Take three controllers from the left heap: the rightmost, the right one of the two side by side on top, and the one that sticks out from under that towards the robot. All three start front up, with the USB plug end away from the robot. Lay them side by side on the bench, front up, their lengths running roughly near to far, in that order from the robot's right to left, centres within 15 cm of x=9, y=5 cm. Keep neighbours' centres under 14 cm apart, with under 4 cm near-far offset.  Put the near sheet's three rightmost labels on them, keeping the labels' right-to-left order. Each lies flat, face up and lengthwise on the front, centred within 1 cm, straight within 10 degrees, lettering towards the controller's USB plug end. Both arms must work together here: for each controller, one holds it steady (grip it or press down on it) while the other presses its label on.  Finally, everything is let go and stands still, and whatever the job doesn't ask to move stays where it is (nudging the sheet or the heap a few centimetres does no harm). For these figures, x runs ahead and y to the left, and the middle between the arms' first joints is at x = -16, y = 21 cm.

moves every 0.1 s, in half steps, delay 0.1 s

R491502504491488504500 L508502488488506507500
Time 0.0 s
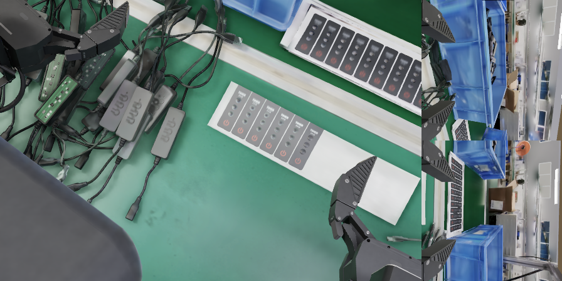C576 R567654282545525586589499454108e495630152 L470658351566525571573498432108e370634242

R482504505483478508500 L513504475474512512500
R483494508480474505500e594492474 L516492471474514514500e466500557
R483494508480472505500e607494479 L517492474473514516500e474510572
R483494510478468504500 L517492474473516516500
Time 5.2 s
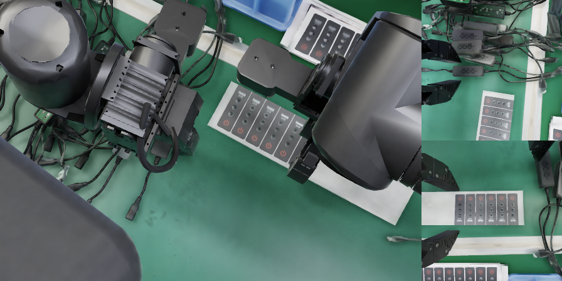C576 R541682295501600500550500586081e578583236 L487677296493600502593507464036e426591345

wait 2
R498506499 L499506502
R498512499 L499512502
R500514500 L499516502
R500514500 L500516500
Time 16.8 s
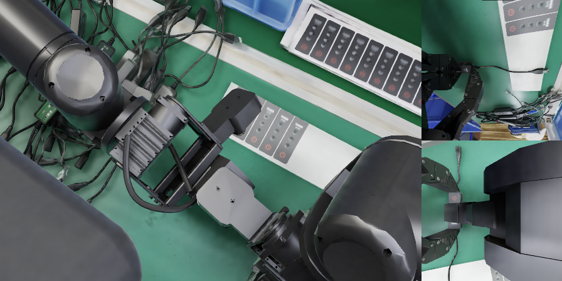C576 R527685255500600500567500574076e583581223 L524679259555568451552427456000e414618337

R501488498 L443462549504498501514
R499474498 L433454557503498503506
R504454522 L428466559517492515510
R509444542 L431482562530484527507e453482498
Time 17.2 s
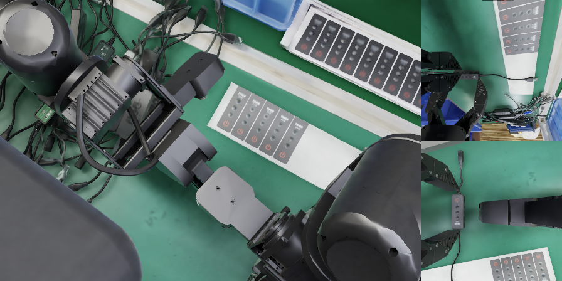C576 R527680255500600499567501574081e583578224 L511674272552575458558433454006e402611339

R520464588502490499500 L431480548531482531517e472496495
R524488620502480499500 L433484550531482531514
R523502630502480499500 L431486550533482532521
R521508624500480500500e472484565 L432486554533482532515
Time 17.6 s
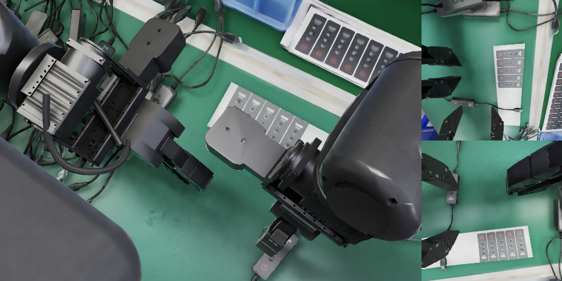C576 R531676277500600500558500581081e580573232 L496671285535593487579463451025e398608340

R518514604500484500500e472480557 L432486546531484531510
R520516586501488498500 L432488552533482532500
R515526554499494498500 L439496544526486526500
R512530534 L446500539521490522500
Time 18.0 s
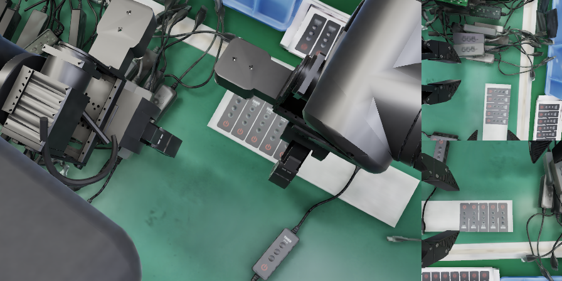C576 R535679296500600501550499586081e575572241 L482669296514598511590492457035e404603342

R503524511 L453510535515494514500e539410525
R500512500 L465516530507500504500e489446510
R499504498 L475512514
R499504498 L489504503
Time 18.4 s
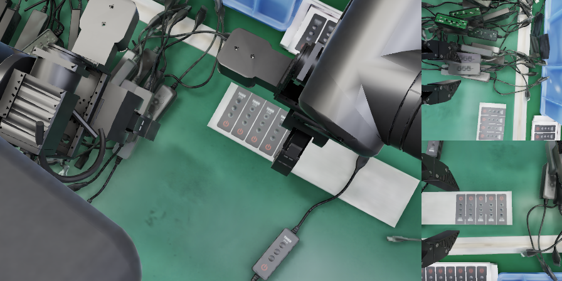C576 R535681297501600500550499586081e574572244 L475672302507598517591500460035e409592346

R499504498
R499504498
R501504498
hold
hold
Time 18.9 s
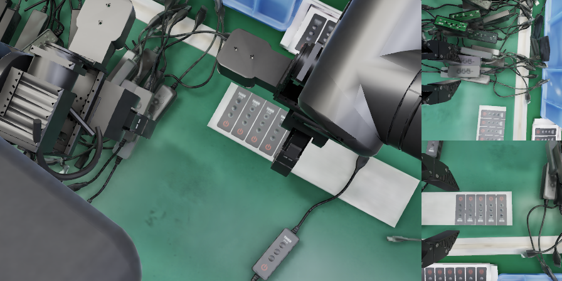C576 R535682297500600500550500586081e574573244 L475672302507598517591500459035e408591346

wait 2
R500506500 L500502500
R500512500 L500506500
R501514498 L500508500
R501514498 L499510502e522476504
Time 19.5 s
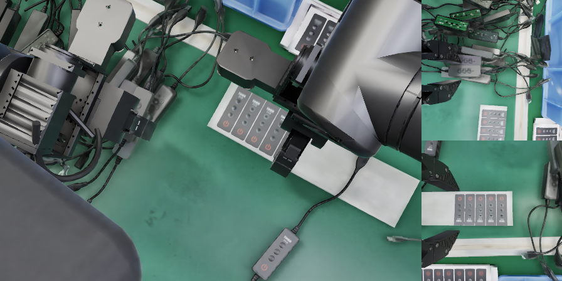C576 R535683297500600500550500586081e574574244 L475672301508598517591500459035e409591346

R500516500 L499510502e526470505
R500512500500502500500 L498506506
R502512501 L498508501
R502514501 L499512502
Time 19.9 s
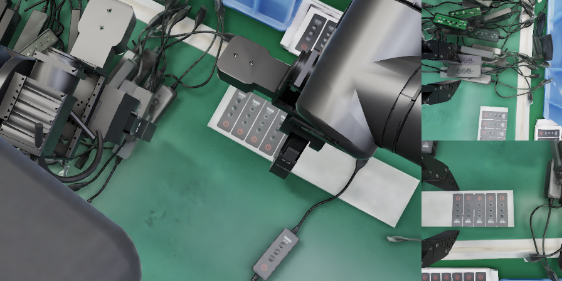C576 R535686297500600500551500586081e574575245 L475674301508598517591500459035e412588347

R500516500 L499516502e522484502
R500512500 L499514502e526478503
R500510500 L498508506
R500510500 L499510504
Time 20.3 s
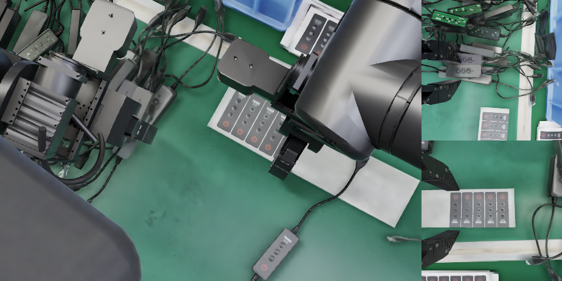C576 R535689297500600500551500586081e574577245 L474677301507598517591500459035e415586347

R500508500 L501508502
L501506504e508494500
L499504504e506492500
L499502504
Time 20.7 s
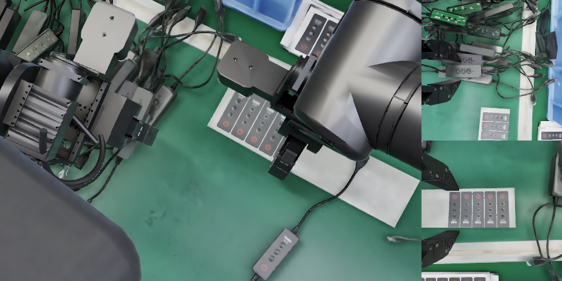C576 R535689297500600500551500586081e573577245 L475677301508598517591500459036e416586347

L499502504
L499504504
L499504504
L499504504
R500498500500500500492 L499502504500500500479
R501496498500500500492 L499500504500500500479
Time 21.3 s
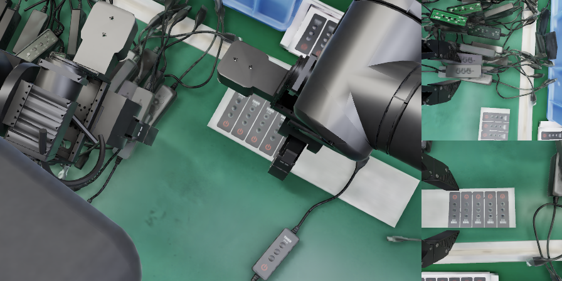C576 R535689297500600500551500586081e573577245 L474677301507598517591500459032e417585347

R501496498500500500481 L501500504500500500483
R501496498500500500483 L501502504500498500491e513486499
R501498498500500500487 L501502504500498500491e515486500
R501500498500500500490 L499502504502500501491
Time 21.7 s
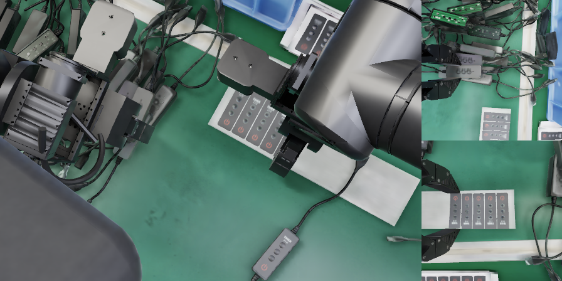C576 R535688297500600500551500586072e573577245 L475677301508598516591500459025e417584347

R501494498500500500490 L499494504
R501488498500500500491 L499486504
R501470498 L502468501
R501454502 L505454497
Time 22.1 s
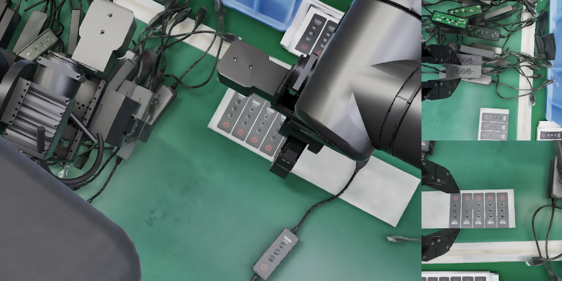C576 R535687296500600499551501586072e574576245 L474674301507598517591501459025e418582347

R502464507 L507468498
R500484506 L506488502e504486499
R499496502 Le504490499
R499496502
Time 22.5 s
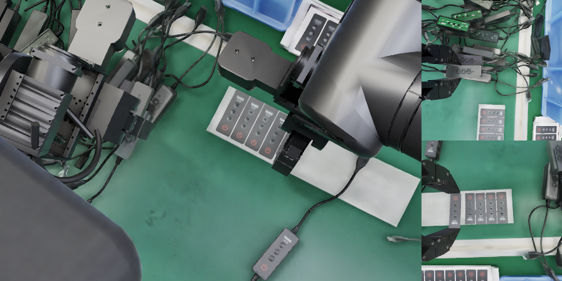C576 R535683297500600499551500586072e574573244 L475670301508598517591500459025e417579347

R499496502
R499496502
hold
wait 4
R514480485 L519498474
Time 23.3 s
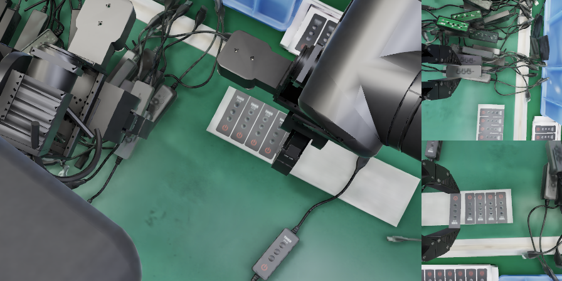C576 R535682297500600500551500586072e575572241 L475670301508598517591500459025e422580346

R527458468 L540494451
R542462430504502507490 L566498423498508501490
R544476400508502515490 L582500410496512501490
R545486378509504519490 L594502405494518500490e620516454
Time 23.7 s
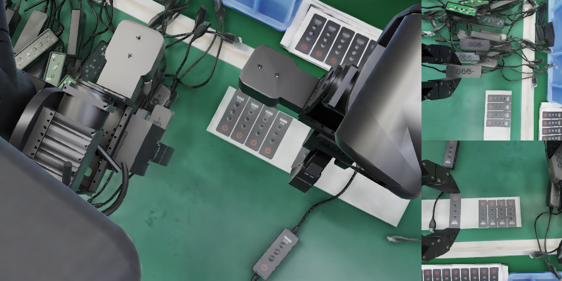C576 R542675284495600503551500586071e580570223 L486670287507598516589501455025e440584342

R540488376511502520490e523526274 L595504408493522502490e602508451
R535492387510504517490e493548281 L603502412494524500490
R525494399508506517490 L599504411491522502490
R517494430505504512490 L580512426493518502490
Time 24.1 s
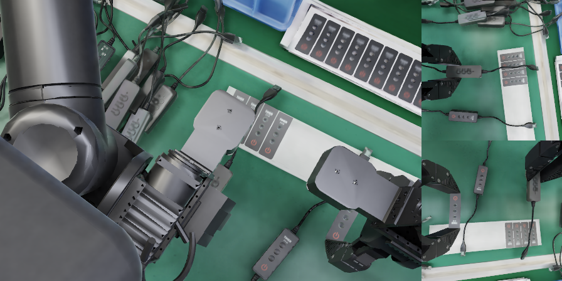C576 R550673262484598510551499586071e582575185 L505671268506599510580501440025e458588332

R509498451504504509490 L565518443496516501490
R504500478503500505490 L537536469498508501490
R498502491 L520550487e506544485
R497502497 L505552497e498544491
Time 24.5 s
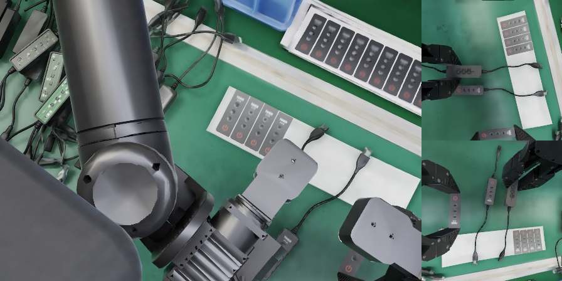C576 R552672256480597513553500585071e576583167 L514677261507599507576499435025e466592326

R497502497 L497546497
R497502497 L501524498500500500514
R497502497 L499510498500500500510
R499502498 L501502498500500500507
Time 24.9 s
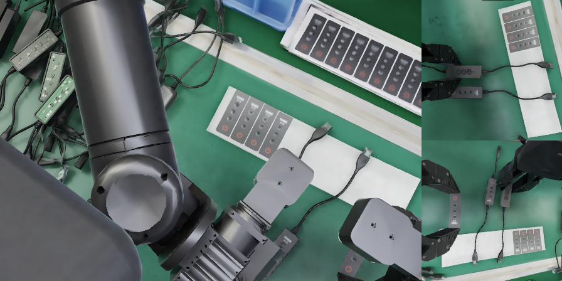C576 R552672256480597513553500585071e576583167 L514683260506600507576500435032e465598325

hold
hold
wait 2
L499486502
L499474502
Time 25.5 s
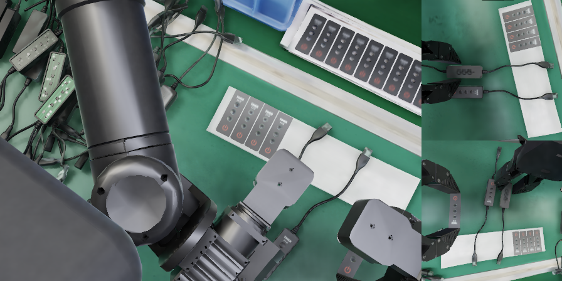C576 R551672256480597512552500585071e576583167 L514683260506600507576500435033e464598326

L498478506490500491500
L495488511481502485500
L487492517473502476466
L485492519467502470466
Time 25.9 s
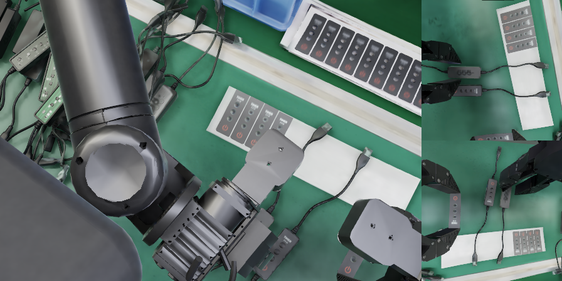C576 R552672256480597512552500585072e577582169 L515679262518598495574483435024e453598333

R472504503497506497490 L478494521464502472477
R447510504492510492490 L480492521464502472495e349518544
R413510508488508482490 L482492522465502470500e350518528
R399510512485510477490 L482494522465500470500
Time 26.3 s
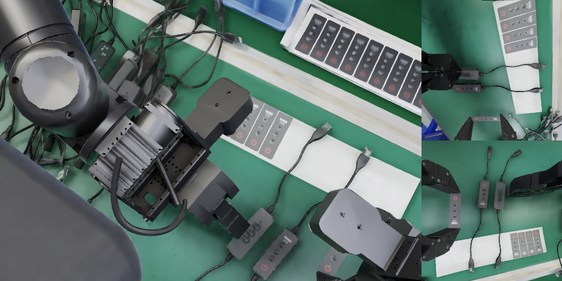C576 R543674257485598510559501580072e582577183 L512676266540586469564450442000e426599343

R389514512483510477490e516482763 L482496520469500475500
R378514508482512476490e489506772 L486498521475500479500
R382510506483508479490e471516739 L491498518481500485500
R396506503484506481490e460516701 L492502514488498491500
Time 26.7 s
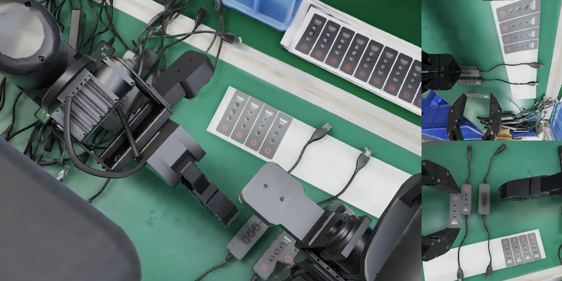C576 R530677259495600504566500575072e584572213 L509675269553571453554429454000e407600344

R429502502489502489490e467514630 L498502508493500494500
R468500504495498497490e481508555 L497504503
R495500505
hold
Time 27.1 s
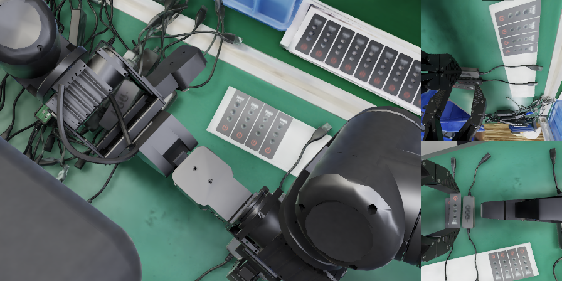C576 R521677259500600499567501574072e580573231 L509675270555568451552427455000e404600344

hold
hold
R494506509
R490514514
R487520517
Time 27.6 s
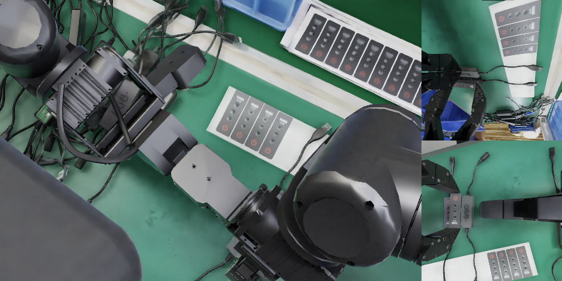C576 R520679260500600499567500574072e580574233 L509675270555568451552427456000e404600344

R488520515
R492524508
R496526501
R499520496500500500514 L510504492
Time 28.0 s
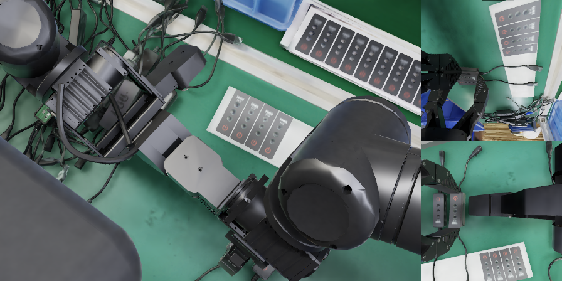C576 R519683263500600500567500574072e578577236 L509675270555568451552427456000e405600344

R499512496500500500513 L518506486
R499512498500500500510 L527508478
R500514500500500500505 L530512479
R501510498 L518508486
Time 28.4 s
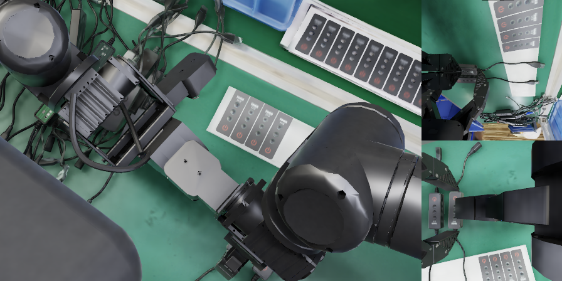C576 R519686263500600500567500575083e578579237 L514677267555568451552427456000e409602344

R499506498 L513506489
R499504498 L518506488
R499502498498500499481 L516510486
R501498498498500499481 L513514491
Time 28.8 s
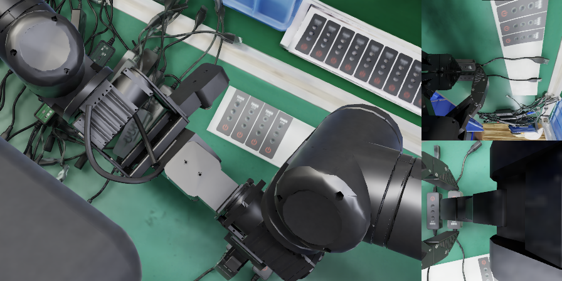C576 R519686263500600500567500574080e578580237 L517678265555568451552427456000e414604343

R501498498500500500485 L508512492
R504500501501500498489 L505510495e502516494
R504500501501500498489 L503510497e500516494
R502500501500500500489 L500510500
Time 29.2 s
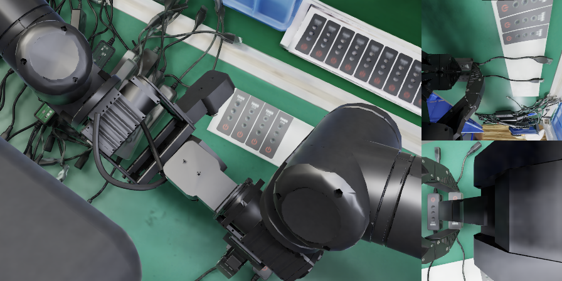C576 R518686262500600499567500574076e578579237 L518681264555568451552427456000e415607342

L499510502
L498508499
L498510499
L498508501
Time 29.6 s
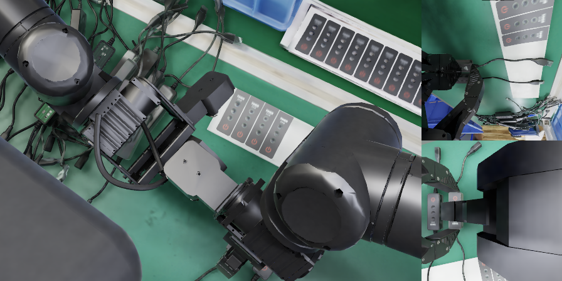C576 R518686262500600499567501574076e578579237 L518681264555568451551426456000e415607342

L496508501
L496508501
L496508501
L496508501
L496508501
L496508501
L496508501
L496508501
L496508501
L495498503
L493488504
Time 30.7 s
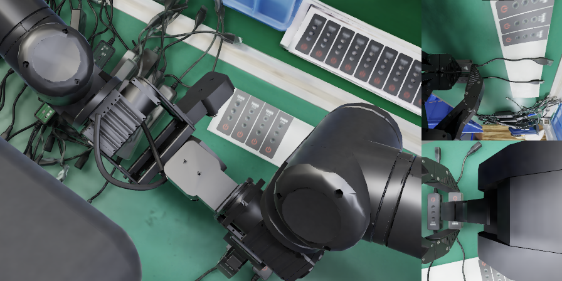C576 R518686262500600499567501574076e578579237 L518681264555567451551426456000e413607342

R500500500500500500514 L473476522
R498500499500500500506 L460468533
R498486499 L446460548
R497472497 L436454551502500501500
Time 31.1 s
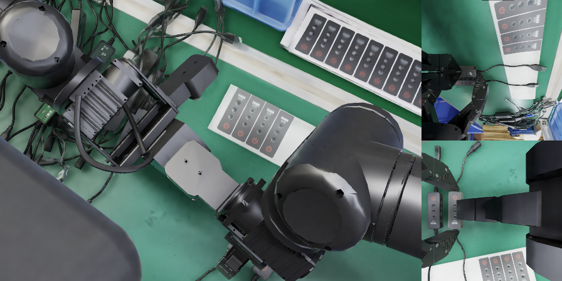C576 R519685262500600499567500574082e578578237 L509677271554568451552427456000e405602343

R504456518 L440466546512494516514e425470492
R507444535 L443482534523488531512e462484494
R520462580502490499500 L446482523524488533521
R528486611502478499500 L444486522526490536515
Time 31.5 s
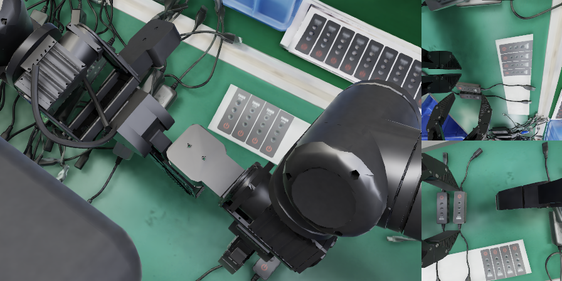C576 R521677268500600498564501577081e577573238 L496674280542584465569446452013e395596343

R530498620504476501500 L446488525526490536521
R524504612501478502500 L448488523526490534515
R521512593500484500500 L446488523526490534511e539508508
R514518578500486500500 L445490520526490536505e552508508
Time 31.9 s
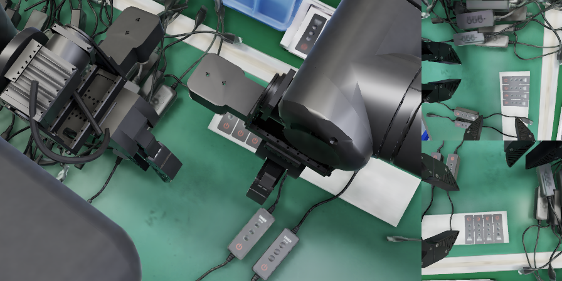C576 R528678292500600500552500586081e574573245 L483673287517598487585479451034e400594344

R512524549500492500500 L454494517521490530500
R509526529 L458498516518492526500
R499518510 L465508513509496513500
R494510500 L473516509e484474504
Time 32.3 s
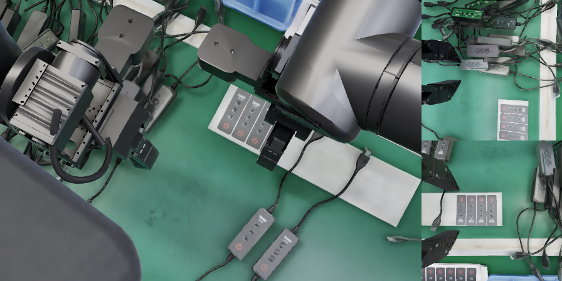C576 R530682300501600500549499587081e571573248 L474673291499600500589500455035e407595345

R494504498 L482512505e489474503
R495502497 L493500504
R494502498
R494502498 L502496499
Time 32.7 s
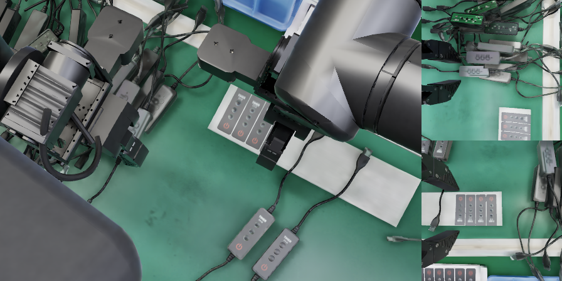C576 R530682299501600500549500587081e571573249 L471675292499600500590501455035e406592346

R494502498 L503498497
L503498497
hold
hold
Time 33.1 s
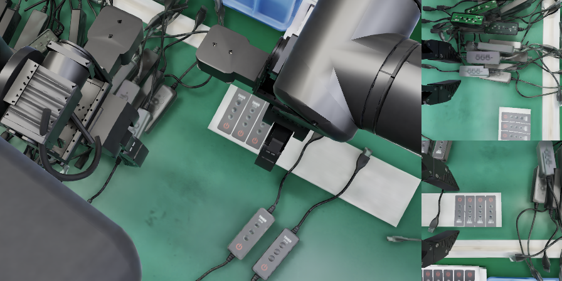C576 R529683299500600500549500587081e571573249 L471675292499600500589500455035e406592346

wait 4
R502504501 L500506500
R502508501 L499512502
R504510501 L498516501
R504512499500502500500 L498518501e514486504
R504512499 L498518501e517482505
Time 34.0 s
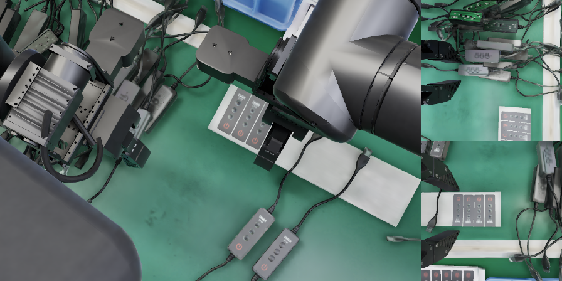C576 R529684300500600500549500587081e571574249 L472677291500600499589499455035e407592346

R504512499 L496516507
R506508500 L497512505
R504512499 L499512504
R502514499 L499516502
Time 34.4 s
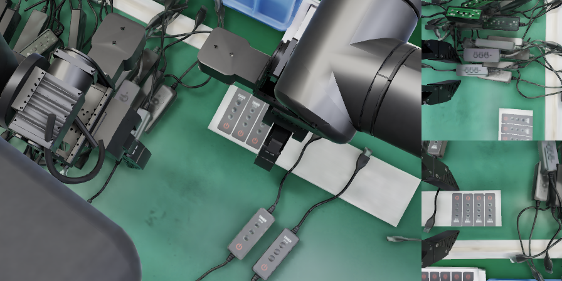C576 R530686300500600501549500587081e571575249 L472679292500600500589500455035e409591346

R503516497 L498518501e514492502
R502512499 L496514501e514486502
R502512499 L497512505
R502514499 L497514505
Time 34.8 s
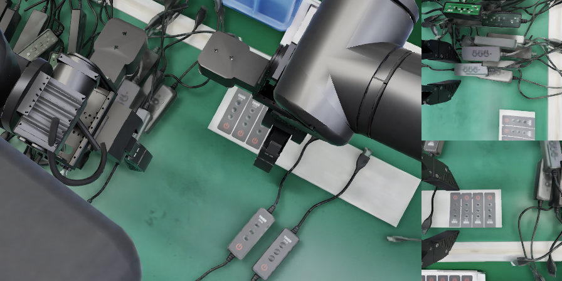C576 R529688300500600500549500587081e570577249 L472682292500600499589500455035e411590346

R502510499 L499510504
R502504499 L498504501
hold
R504502499
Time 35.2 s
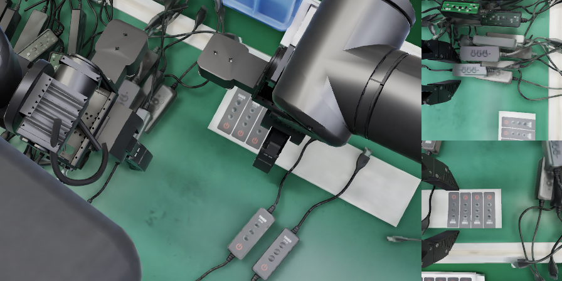C576 R529689300500600500549500587081e570577250 L472683292500600499589500455036e411590346

R504502499
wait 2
R502498499498502499492 L497500503500500500479
R501494498498502499492 L495500505500500500479
R501494498501500498481 L495500503500500500484
R501494498500500500484 L498498499500500500491
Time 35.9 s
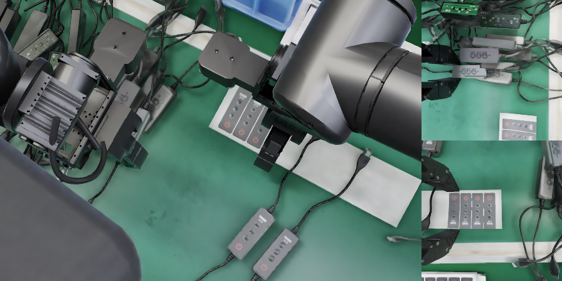C576 R530689300500600500550500587074e570577250 L471683293500600499589500455025e410590346

R498496499500500500488 L498498499500500500491
R499498498500500500490 L498498499500500500491e506492502
R498492499500500500490 L494496492e510494501
R498486499500500500491 L492494483
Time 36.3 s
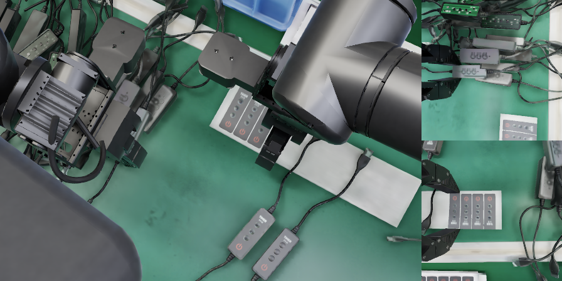C576 R530688299501600500550500587072e570576250 L471683292500600500590500456025e411590346

R498468499 L491488471
R498454501 L492484461
R498466506 L496490470
R498486506 L497496487
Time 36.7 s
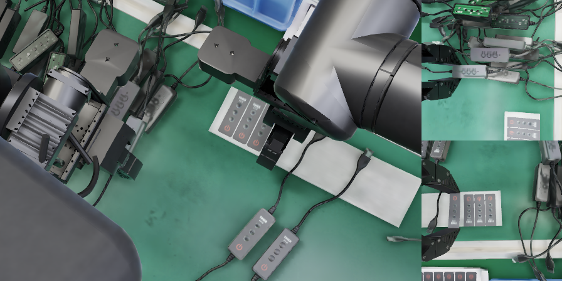C576 R530682299501600500550500587072e571574249 L470680287500600500589500455025e415591346

R498496499
R498496499
R498496501
hold
hold
